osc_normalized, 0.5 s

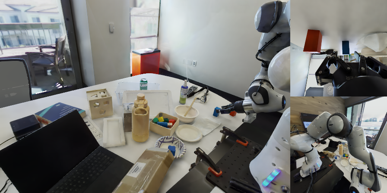R 378 -465 57, 83 -3 -56, 4 100 0, 69. Camera 29 524 632, 65 -59 -47, -66 -75 3

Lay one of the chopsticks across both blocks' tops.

[-0.073, 0.006, 0.385, 0.155, 0.189, -0.179, -0.50]
